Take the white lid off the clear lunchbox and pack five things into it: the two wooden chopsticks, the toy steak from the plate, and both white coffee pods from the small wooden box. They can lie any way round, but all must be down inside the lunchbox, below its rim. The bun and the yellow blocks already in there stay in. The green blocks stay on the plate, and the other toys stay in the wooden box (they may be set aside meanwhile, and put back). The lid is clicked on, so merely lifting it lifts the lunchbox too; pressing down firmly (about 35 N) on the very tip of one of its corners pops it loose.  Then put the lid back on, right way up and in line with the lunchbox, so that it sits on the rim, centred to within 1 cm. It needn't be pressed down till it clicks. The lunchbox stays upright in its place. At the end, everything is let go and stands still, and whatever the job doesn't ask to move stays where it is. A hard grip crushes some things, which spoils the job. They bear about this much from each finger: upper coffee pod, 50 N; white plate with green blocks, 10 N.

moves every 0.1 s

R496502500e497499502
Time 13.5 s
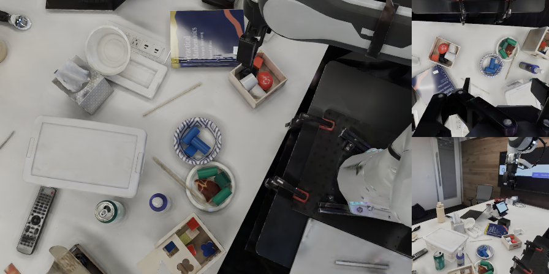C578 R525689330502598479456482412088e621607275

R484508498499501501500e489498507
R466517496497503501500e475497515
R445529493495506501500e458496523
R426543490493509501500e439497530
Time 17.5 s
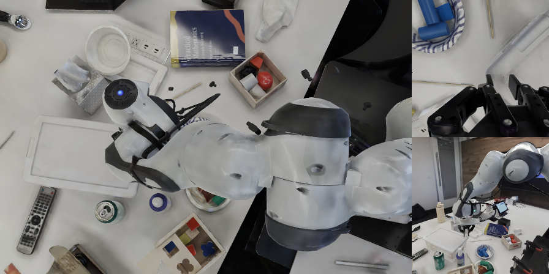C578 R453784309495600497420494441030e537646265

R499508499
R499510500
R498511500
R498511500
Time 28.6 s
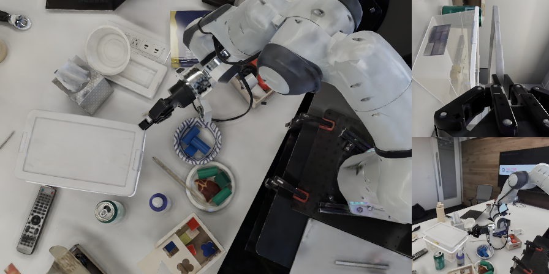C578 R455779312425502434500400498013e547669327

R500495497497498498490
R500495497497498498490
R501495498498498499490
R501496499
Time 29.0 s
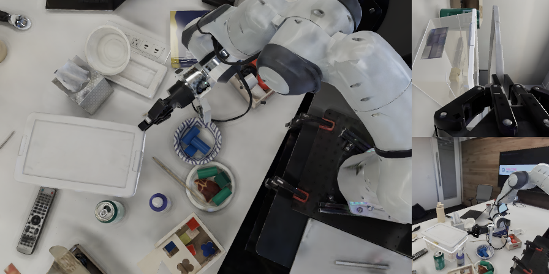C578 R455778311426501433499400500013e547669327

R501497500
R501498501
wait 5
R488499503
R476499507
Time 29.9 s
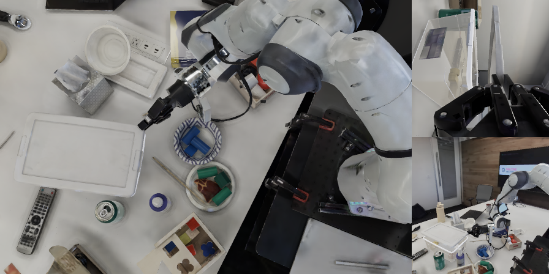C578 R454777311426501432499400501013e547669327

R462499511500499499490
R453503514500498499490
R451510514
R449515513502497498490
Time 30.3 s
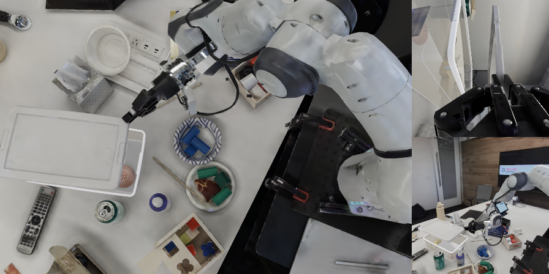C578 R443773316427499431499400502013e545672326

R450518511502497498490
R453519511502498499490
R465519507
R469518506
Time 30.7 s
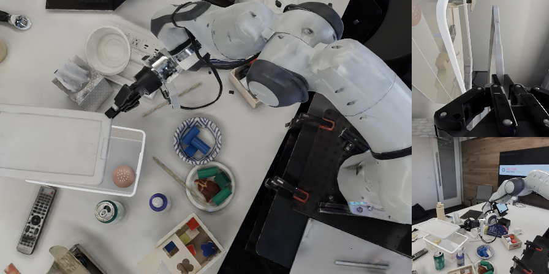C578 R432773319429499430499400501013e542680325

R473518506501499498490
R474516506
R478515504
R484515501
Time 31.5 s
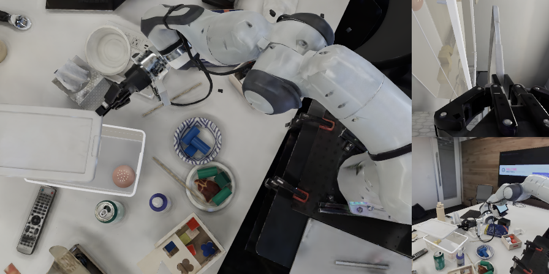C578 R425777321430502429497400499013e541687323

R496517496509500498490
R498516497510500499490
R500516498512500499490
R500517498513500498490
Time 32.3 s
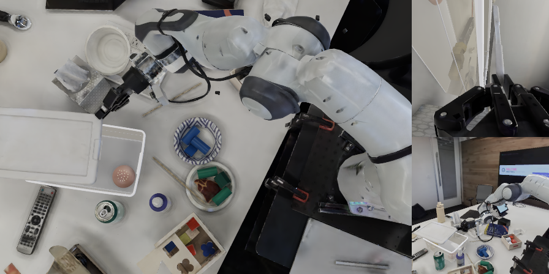C578 R424782320430512430495401488013e539687321

R503504499504500499540
R503504498504500499540
R503504498504500499540
R503504497503500499540
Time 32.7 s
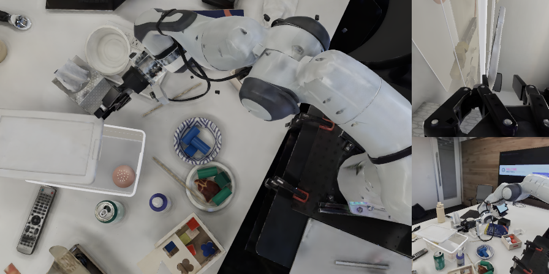C578 R424783320430514430495401485047e539686320

R503502498501500499534
R502501499500501500524
R501500500499501500514
hold
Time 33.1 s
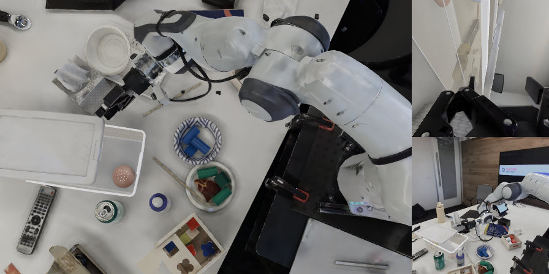C578 R425783319431516430495402484076e539685320

R499499501
R498499502
R498498502
R498498502
R498499502
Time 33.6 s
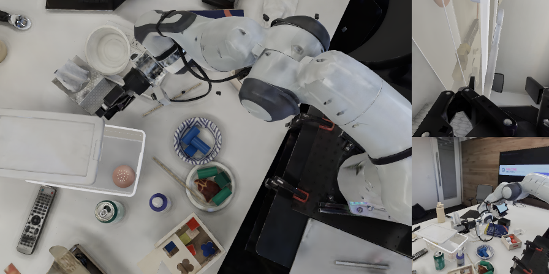C578 R425783320430515430495401484076e539685320

R499499501
hold
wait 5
R509500510
R520499520
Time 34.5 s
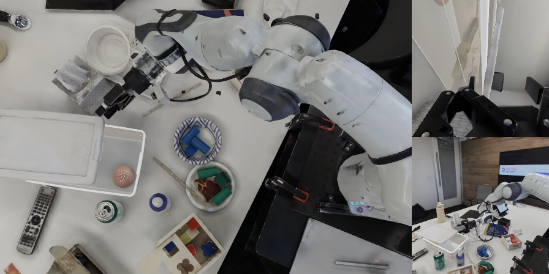C578 R425783321429515431494401484076e539684321

R526482523500500500500
R531463521501499499500
R535465500505497495460
R539472479508496491460
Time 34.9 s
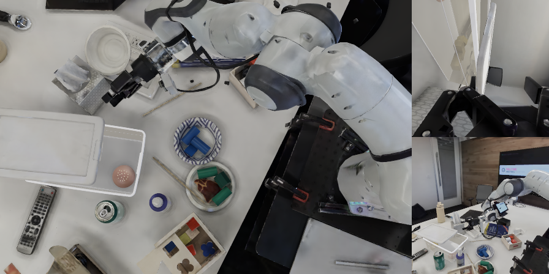C578 R431777328428515433494401484068e542677323

R542484462511495488460
R545498454513496485460
R546506452514496484470
R548508454515497484480
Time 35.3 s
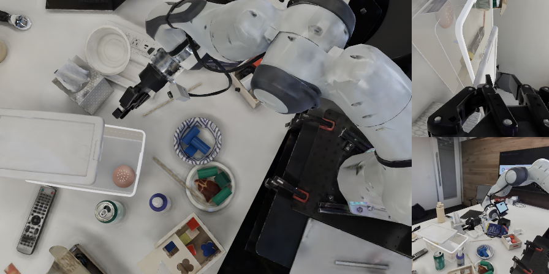C578 R440776317432529433483405475027e542661317

R538504467512497488490
R537503471511498489500
R536503472512498489500
R539505470513499488500
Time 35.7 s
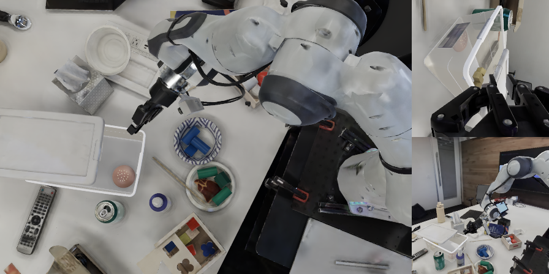C578 R450779308437543436473410466021e543650310

R530502476510499490500
R529501474511499490500
R529501474511499490500
R532503472513500489500
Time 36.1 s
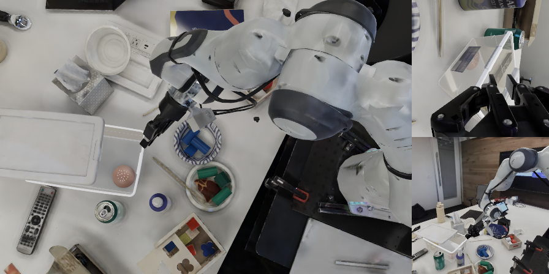C578 R459782299443556440464417457021e544643303

R525500478510500492500
R525499477510500492500
R526499476511500491500
R530501473512500490500
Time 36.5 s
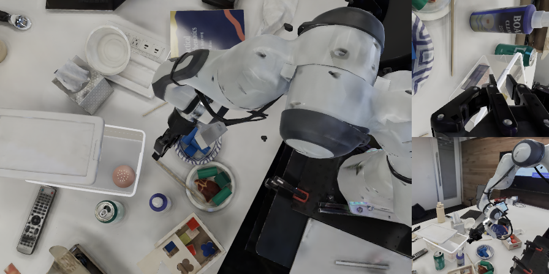C578 R468784291449567445456425450021e546637295

R522499478510500492500
R522498475510500492500
R522499475510500491500
R526500472511500490500
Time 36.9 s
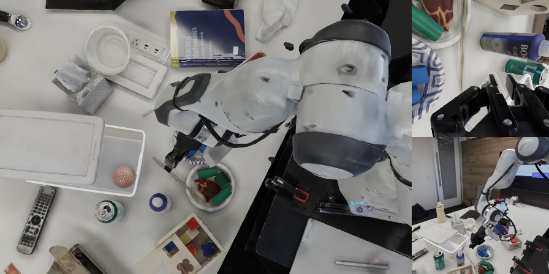C578 R477787284457576452450435442021e547633288

R518498478508501492500
R519497475509501492500
R520498475510501491500
R524500471511501490500
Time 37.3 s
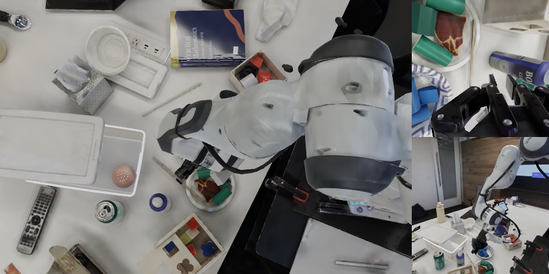C578 R485789276465584459445446436021e548631281

R516498476508501492500
R515499476508501493500
R513500479508502493500
R512502481508502494500
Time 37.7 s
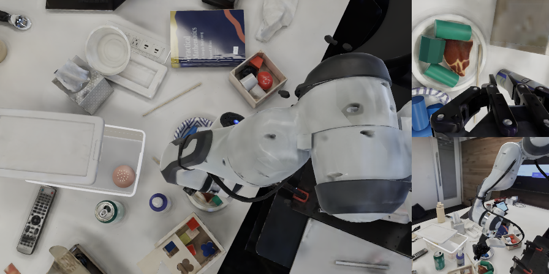C578 R493791268473590466441457432021e549630275

R510502481507502494500
R505500485505501496500
R499504490503501498500
R495506496
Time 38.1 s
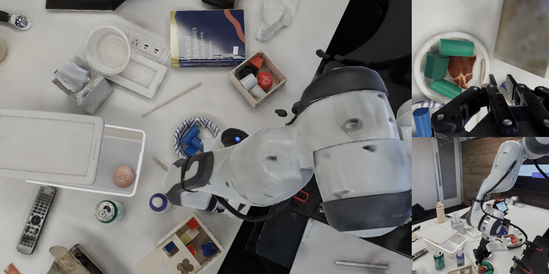C578 R497792264478593470439463430022e549630271

R492509499
R491511500
R490512500
R487513500502500501500
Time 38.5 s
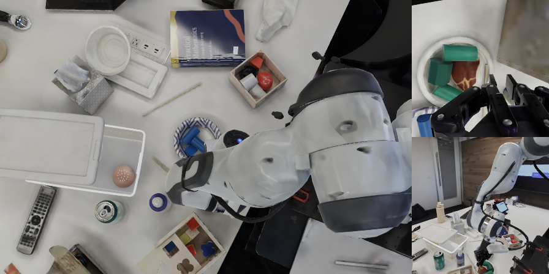C578 R500794264479593471437464431022e548631271

R485513500
R484511500
R483508501
R483506501
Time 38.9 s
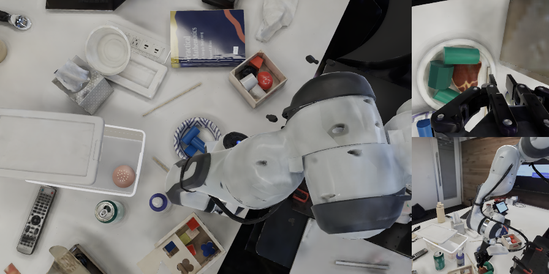C578 R500797263480593471437464431022e546633270

R483504502
R483503502
R484502502
R486503501
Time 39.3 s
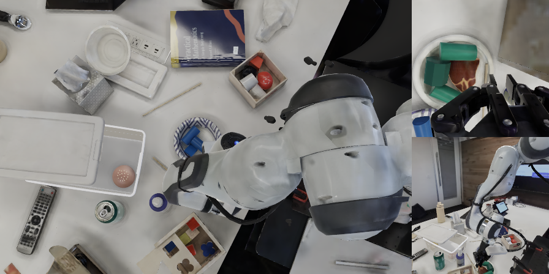C578 R497797263478593471438464431022e546634270

R491503501
R496502500
hold
hold
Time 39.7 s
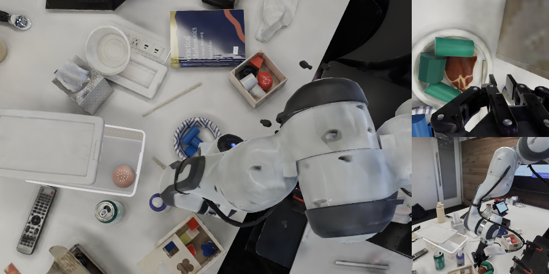C578 R495798263478593472438464430022e545635269

hold
R501498501
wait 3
R501498499
R501498499
R501498500
R501498500
R501498499
R501498499
R501498499
R501498500
R501498500
R501499499
R504509499
R505518499
R506524499
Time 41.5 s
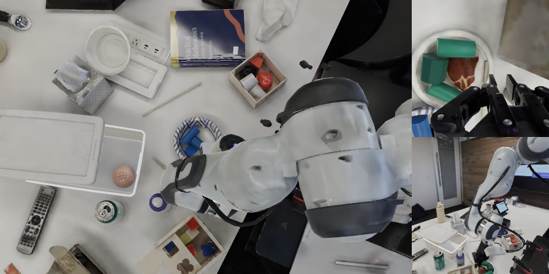C578 R497799264477593473438465430022e544635269

R504528499
R502529499
R498528499
R495525499
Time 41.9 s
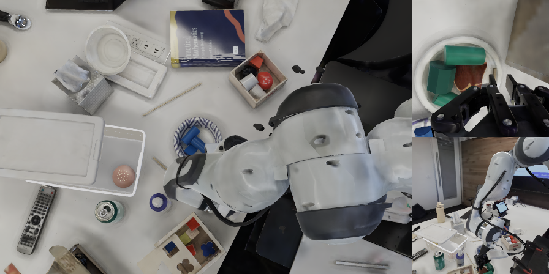C578 R499803264478594472438465430022e542638268

R493523499
R493521499
R493521499
R493521499
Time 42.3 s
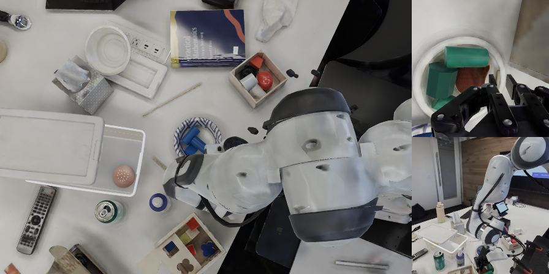C578 R499806264478594472438465430022e540641267

R493520499
R494518499
R494515499
R494513499
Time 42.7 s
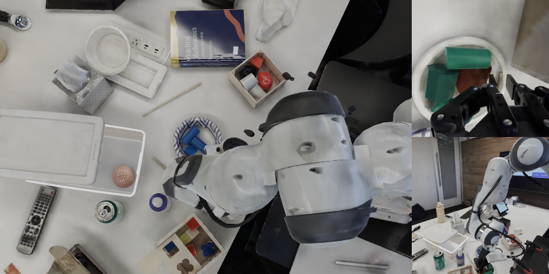C578 R499808264478594472438465430022e539643267

R494512499
R494511499
R495511499
R496510500
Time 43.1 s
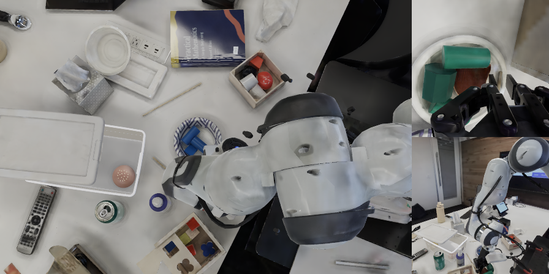C578 R498809263478593472438464430022e538644266

R497508500
R498505500
hold
hold
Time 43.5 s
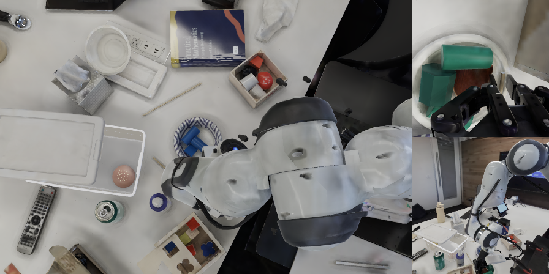C578 R498812263478593472438464430022e537646266

R500497500
R501498500
R501498500
R501498500500500500478
R501498500500500500478
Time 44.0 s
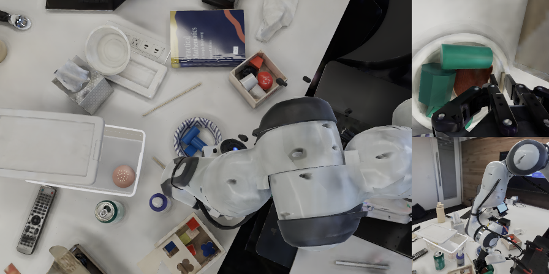C578 R497812263478593472438464430014e537646266

R501498500500500500481
R501498500500500500491
R501498500500500500495
R501498500500500500495
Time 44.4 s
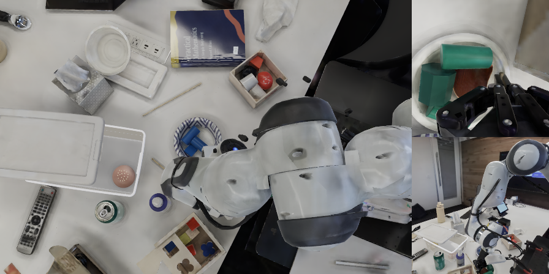C578 R497812263478593472438464430005e537646266

R501498500500500500495
R501498500
R501498500
R501498500
R501498500
R501498500
R501498500
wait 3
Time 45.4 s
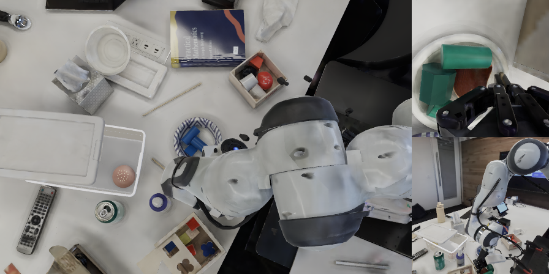C578 R498811263478593472438464430005e538644266

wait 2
R500486500
R500471500
R500448500
R501430500
R502417500
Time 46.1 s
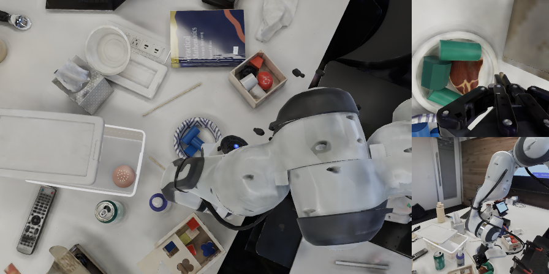C578 R497800263478593472439464430005e544636267

R503410500
R503421506502497497495
R505439508503495496495
R504451512505493494495
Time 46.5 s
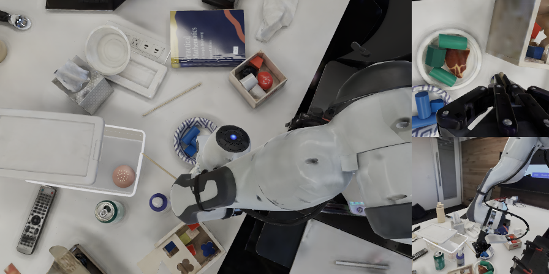C578 R496778264481594473441467426005e560621270

R504465512505493493495
R502470516506490491495
R500472517507487488495
R498474520508484486495
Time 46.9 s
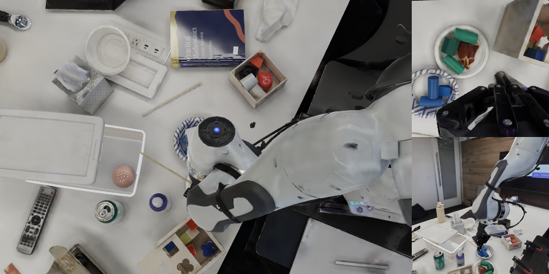C578 R496769270492597478449477417005e569616271

R496476522508483485495
R492478523507482485495
R489481526507482485495
R486483528507481484495
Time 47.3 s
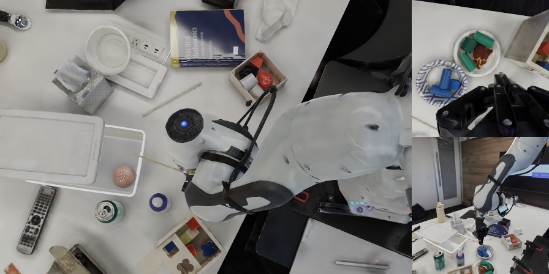C578 R497763276510598483464488408005e571614273

R485485529507481483495
R479494531507481482495
R473503534507480482495
R465521530506484487495
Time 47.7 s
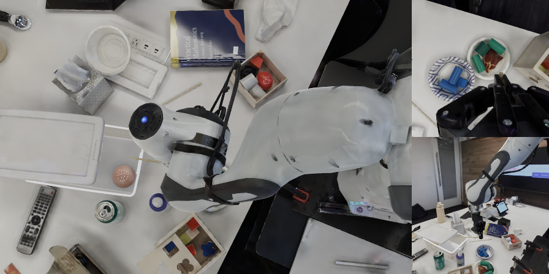C578 R495758281526596489479494402005e567617273

R459535526506490491495
R457545522505494494495
R465540517504496495495
R460535514503497496495
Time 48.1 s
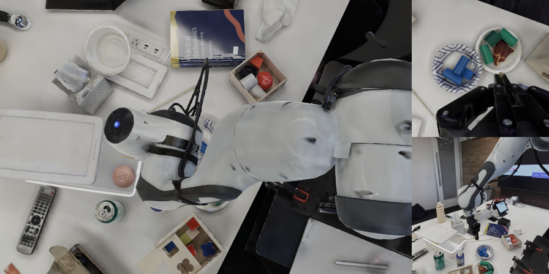C578 R486767286531595494485499401005e554625270

R454530511501498497495
R447527510
R454523508
R453525508
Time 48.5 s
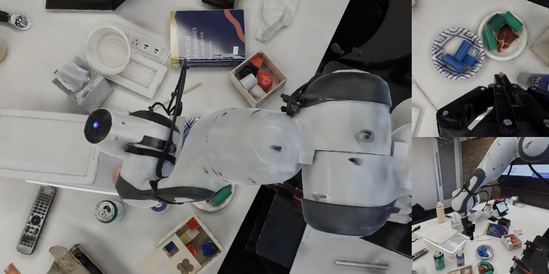C578 R476772288532595495486500401005e546634270

R452527507
R447528507
R456525506
R455527506
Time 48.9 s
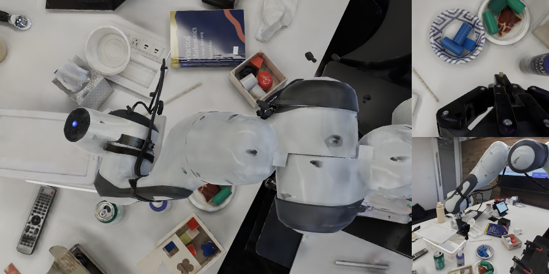C578 R464775290532595495487500401005e539643271

R454528506
R455526506
R458525506
R462523505
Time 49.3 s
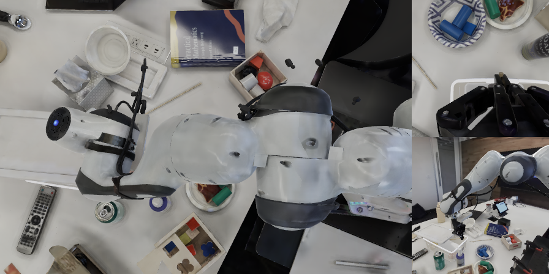C578 R454779291532595496487500401005e533652272

R465522504
R466521504
R466521504
R467522504
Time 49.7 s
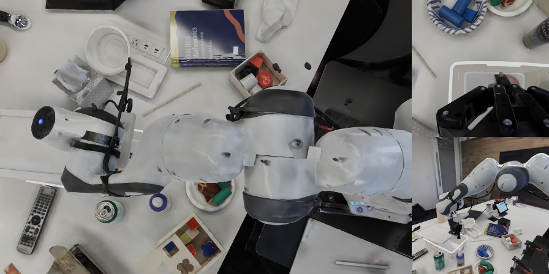C578 R446781292533594496488499401005e529661274

R468524504501502500495
R474531503501503504495
R481538501502503508495
R489548500503503515495
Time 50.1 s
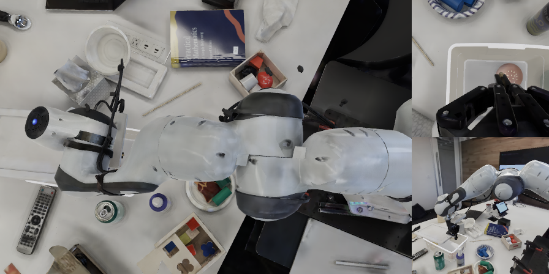C578 R439786294527596496488499401005e527668275

R495554499503502520495
R503543498503502515495
R510538496502501515495
R509529495502500515495
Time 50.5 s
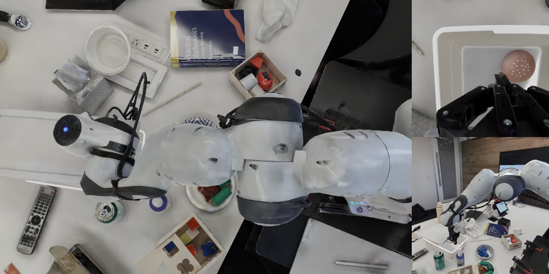C578 R437799294510600499486501401005e527668273

R508526495502500515495
R510519495501500510495
R509518495500500506495
R507515495500499504495
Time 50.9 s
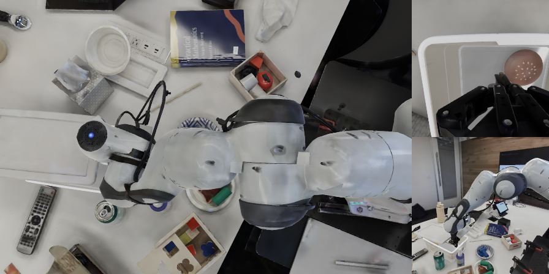C578 R438805294499600501486501401005e528666272

R504515495499499504495
R503516495499499503495
R503517495
R503518496499500502495
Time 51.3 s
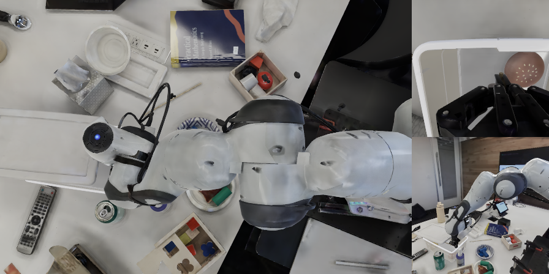C578 R438806294497600501486501401005e528666272

R502520496
R502521497499500502495
R502520497
R501518497
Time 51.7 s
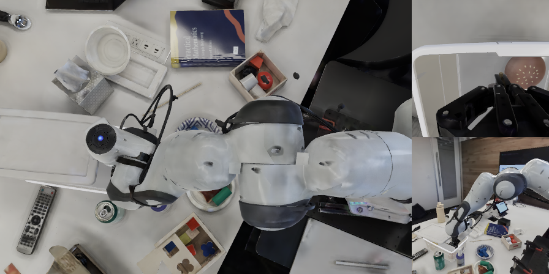C578 R438808294496600502486501401005e528667272

R501516497499499501517
R501515497499499501517
R501514498499499501516
R501514498499499501506
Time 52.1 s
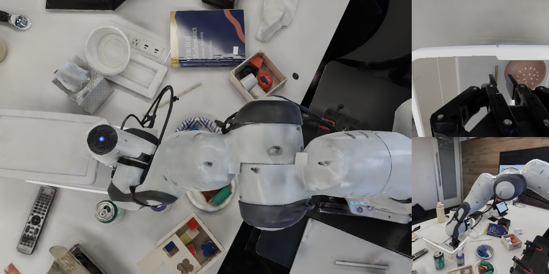C578 R439809293495600501486501401022e528668272

R500512499
R499508499
R498503500
R496500500
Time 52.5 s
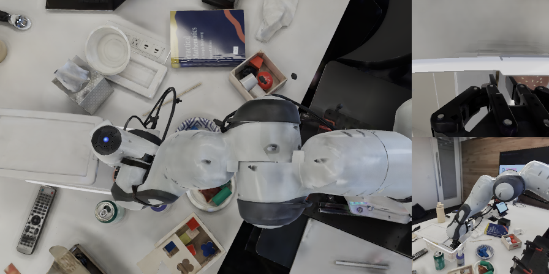C578 R440812293495600501487500401022e527669273

R496498500
R497498500
hold
hold
